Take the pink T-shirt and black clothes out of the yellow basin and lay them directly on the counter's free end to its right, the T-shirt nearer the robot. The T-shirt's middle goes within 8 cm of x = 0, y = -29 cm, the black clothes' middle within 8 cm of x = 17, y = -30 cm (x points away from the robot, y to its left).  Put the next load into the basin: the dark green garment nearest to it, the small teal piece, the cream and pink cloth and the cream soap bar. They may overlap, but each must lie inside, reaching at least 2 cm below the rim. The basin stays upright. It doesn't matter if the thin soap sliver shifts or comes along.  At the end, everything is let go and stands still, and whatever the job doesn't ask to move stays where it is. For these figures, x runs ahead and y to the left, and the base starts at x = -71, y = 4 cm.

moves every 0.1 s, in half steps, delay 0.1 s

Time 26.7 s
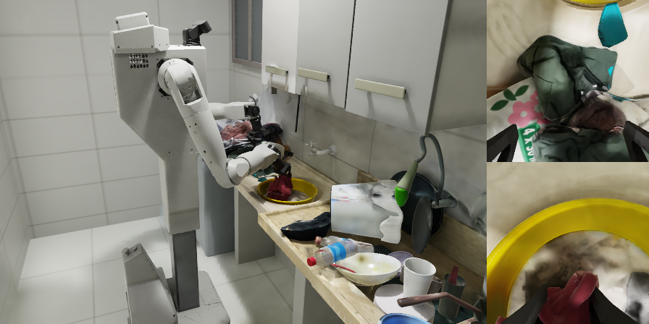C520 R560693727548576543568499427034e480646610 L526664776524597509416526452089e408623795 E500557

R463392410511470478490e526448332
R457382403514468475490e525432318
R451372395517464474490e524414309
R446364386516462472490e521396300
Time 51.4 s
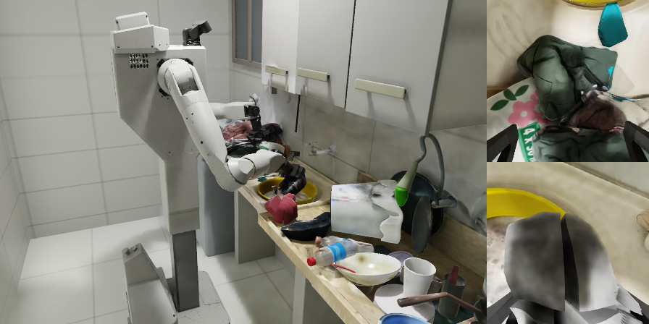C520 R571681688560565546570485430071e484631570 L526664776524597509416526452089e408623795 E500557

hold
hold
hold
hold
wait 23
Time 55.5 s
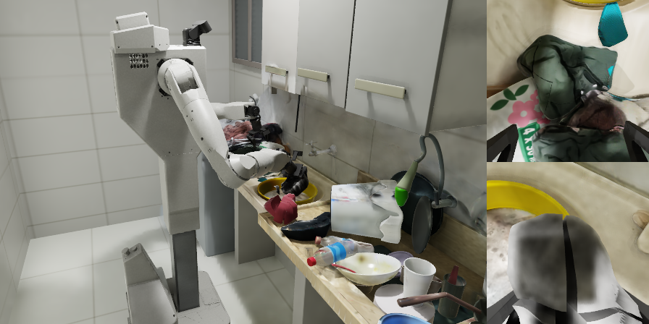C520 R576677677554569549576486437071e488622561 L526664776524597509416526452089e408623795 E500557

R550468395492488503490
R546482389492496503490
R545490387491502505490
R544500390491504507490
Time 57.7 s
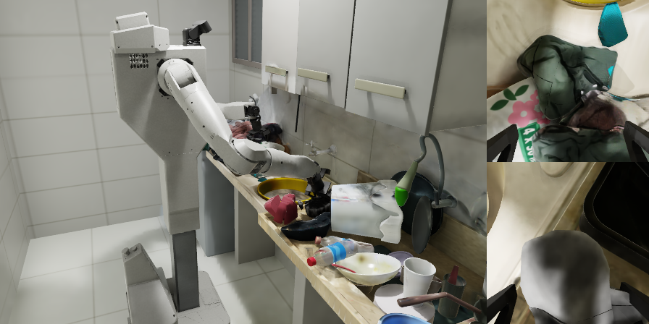C520 R594688639542582538578489439089e494608550 L526664776524597509416526452089e408623795 E500557

hold
hold
hold
R491472494
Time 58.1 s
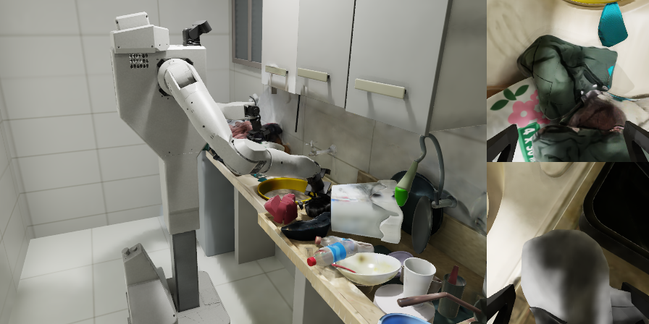C520 R594688639542583538578489438089e494607549 L526664776524597509416526452089e408623795 E500557

R487446489
R488418491501500496500
R490412492498500493500
R494446519500494485500
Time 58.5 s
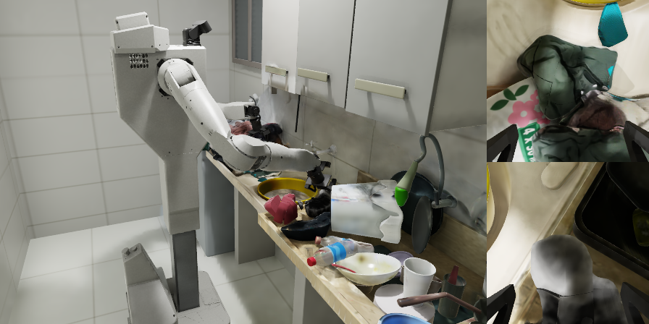C520 R593674637544581538577487438089e493603546 L526664776524597509416526452089e408623795 E500557

R505480543499492476500
R505490543498494482469
R493482538503494493469
R499478519502496494483
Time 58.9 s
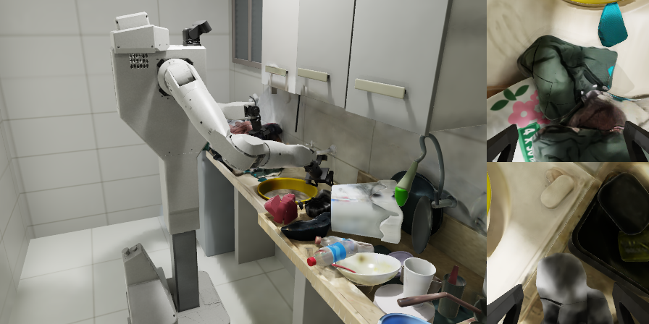C520 R592672644551577540578479442057e493603545 L526664776524597509416526452089e408623795 E500557

R506484502
R505492498
R503494499
R503494499
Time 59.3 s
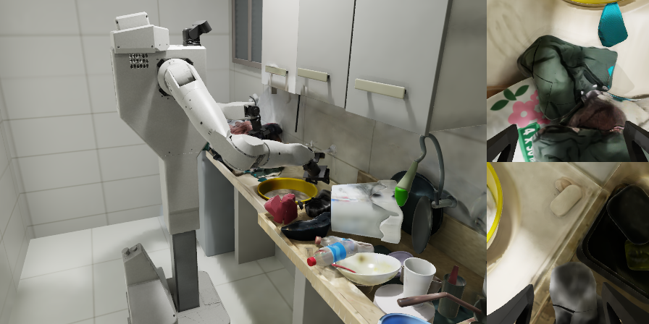C520 R593670645552575540578477442058e493603545 L526664776524597509416526452089e408623795 E500557

R503494499
R503494499
R503496499
R503496499
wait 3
Re499500502
R505498504500502500500e500502504
R510498508502504501500e503508510
R513498511503506499500e502516516
R516500519503508497500e502522522
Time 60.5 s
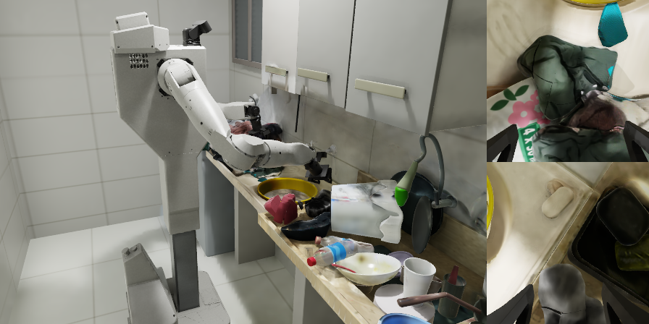C520 R596669644554575539576475440058e493604547 L526664776524597509416526452089e408623795 E500557

R518500524505508498500e502528527
R523502524504510500500e503532531
R524502527504512500500e503536536
R528500528505512498500e502538539
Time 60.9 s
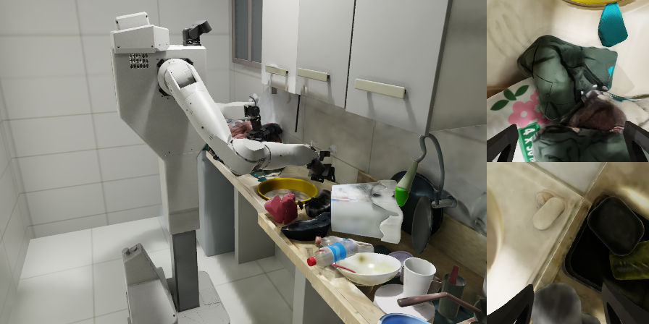C520 R601669648559572536571475434058e494610552 L526664776524597509416526452089e408623795 E500557

R527504530507512498500e502540544
R529504531505514498500e501542548
R527506530504516500500e500544554
R525508534506516500500e499544558
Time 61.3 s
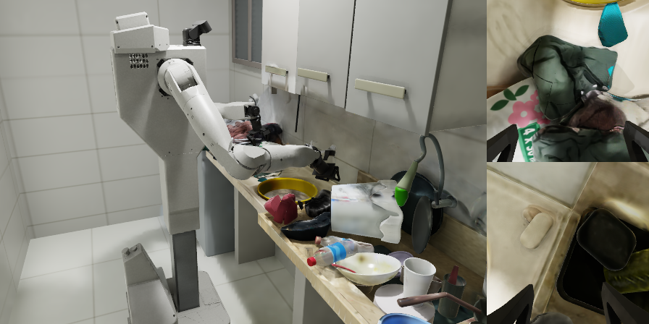C520 R608669652564570532563476426058e494618561 L526664776524597509416526452089e408623795 E500557

R523508535508518501500e498544559
R522512532506518502500e496542563
R519514533506518502500e496542565
R516516534507518503500e495540567
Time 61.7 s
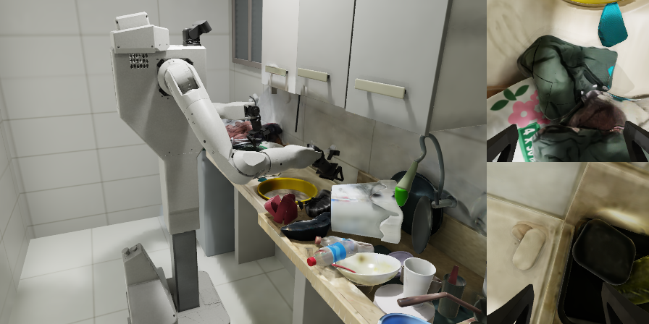C520 R614671656569568525552478417058e494626572 L526664776524597509416526452089e408623795 E500557

R512520535507518505500e492538568
R509522532506518507500e492536570
R504524534506516507500e491534572
R501526535503516508500e489530571
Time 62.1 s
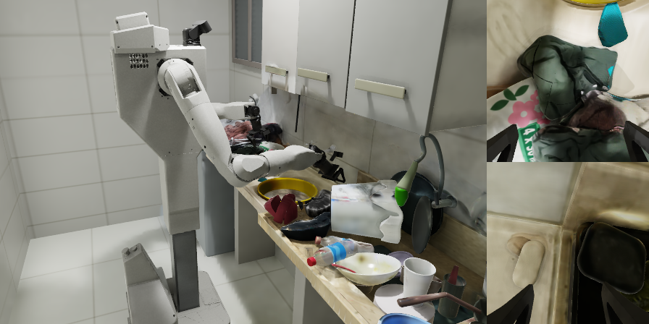C520 R617674660570569518541482411058e493634585 L526664776524597509416526452089e408623795 E500557

R498530533503516510500e489528571
R495528535504514510500e488524568
R491526533505514509500e487522566
R489528532503514508500e486518561
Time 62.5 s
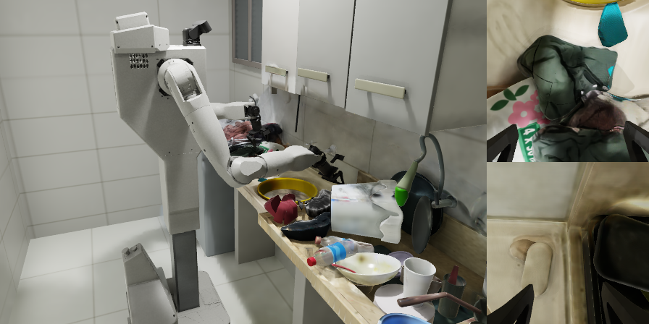C520 R617680664568573511531485406058e491639598 L526664776524597509416526452089e408623795 E500557

R485530533503512510500e487516559
R483530532504510512500e486512557
R484524528503508510500e488510551
R485522526501508509500e489508545
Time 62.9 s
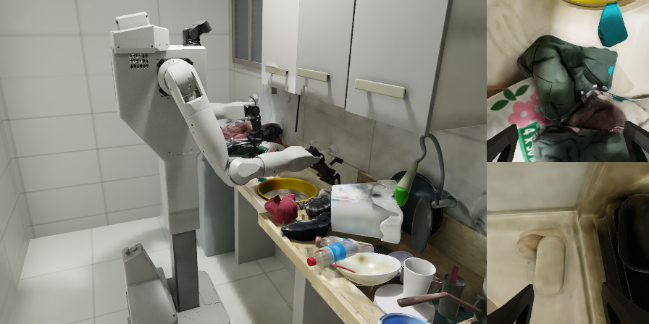C520 R615685669564577506524488404058e488642608 L526664776524597509416526452089e408623795 E500557

R483520526501506509500e490506541
R486518525503504508500e490504535
R487512521502504505500e491502529
R490510513e494502521
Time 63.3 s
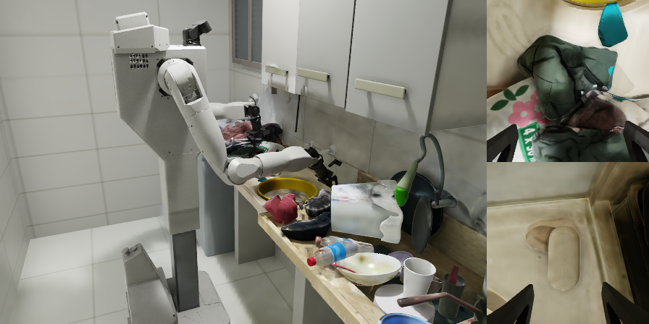C520 R613689672560580504520489403058e487643615 L526664776524597509416526452089e408623795 E500557

R494506510501502503500e497500514
R496502505e498498506
hold
hold
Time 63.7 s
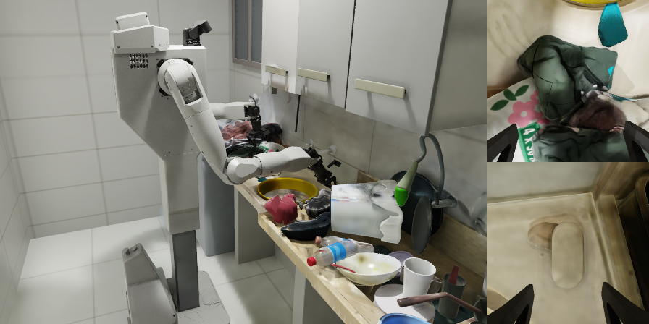C520 R613690673560580503520489403058e486644617 L526664776524597509416526452089e408623795 E500557

R497498503
R497498503
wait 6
R506502502499500502500
R510506502
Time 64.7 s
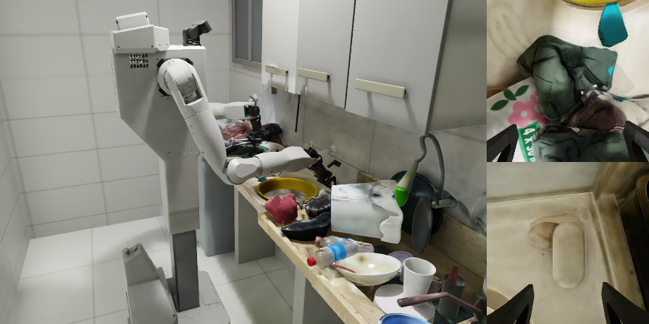C520 R612690673559580503519489402058e487643617 L526664776524597509416526452089e408623795 E500557

R514506503499500504500
R514502503e530482490
R514502508499498504500e533480487
R516500502
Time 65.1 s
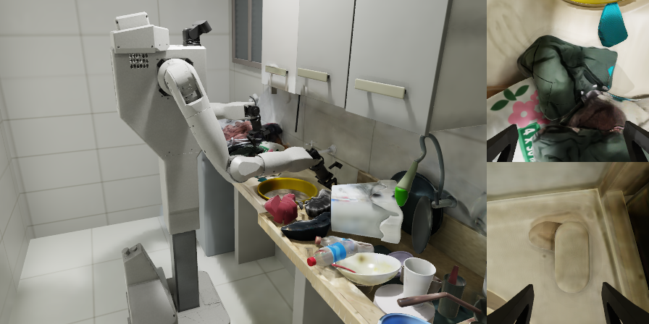C520 R613693677556583505521491403058e490642618 L526664776524597509416526452089e408623795 E500557

R524498488497502501500
R520502493497502503500
R515504500e529478492
R512504503e528480483
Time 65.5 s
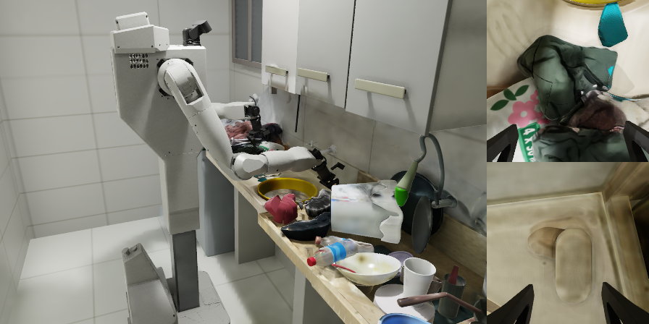C520 R616695675554584501520489403058e494639618 L526664776524597509416526452089e408623795 E500557

R510504497
R512506485
R508510490
R506512496499500502500e517486490
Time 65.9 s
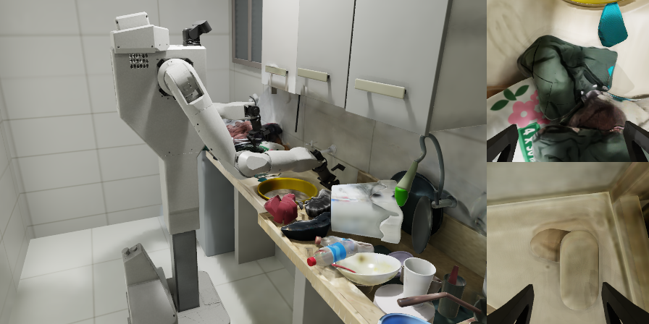C520 R617697675554584502520489403058e497637616 L526664776524597509416526452089e408623795 E500557

R506510500e520484488
R511506494
R513504488
R507508492
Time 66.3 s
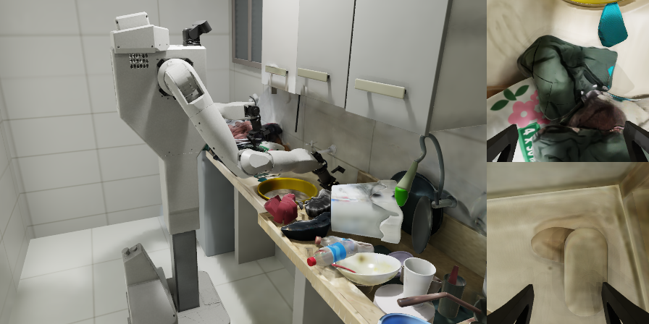C520 R617700676554584502520490403058e499636616 L526664776524597509416526452089e408623795 E500557

R505512498
R503516499e516486493
R500500500
R500500500
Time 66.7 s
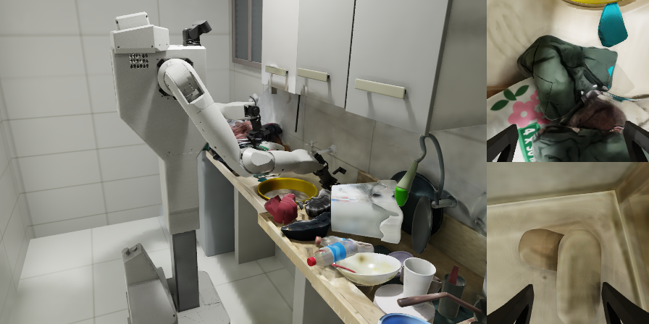C520 R618702678553585503521490403058e501635616 L526664776524597509416526452089e408623795 E500557

R507496492
R504498495
R499500504
R496500509e497504507
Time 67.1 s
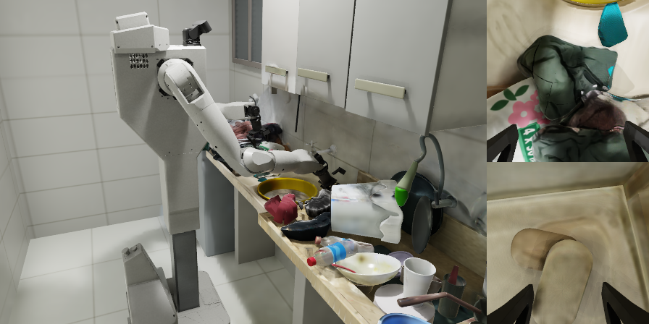C520 R618701677554584503520490403058e501635616 L526664776524597509416526452089e408623795 E500557

R496500509
R495506507
R494508509
R496510505
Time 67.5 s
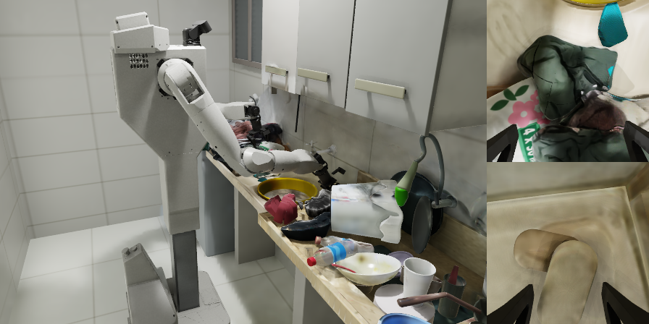C520 R618702678554584502520490403058e501635616 L526664776524597509416526452089e408623795 E500557

R496510505
R497506503499500497465e507494492
R499502502499500497465e508494490
R501498496500500500478
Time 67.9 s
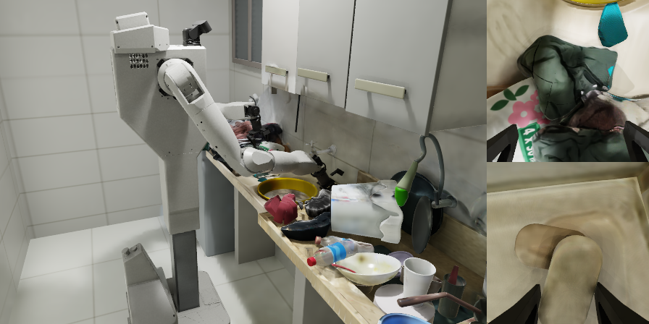C520 R617704679556583501519488403045e501635617 L526664776524597509416526452089e408623795 E500557

R500500500501500503479
R498502499499500502479
R498502499500500500479
hold
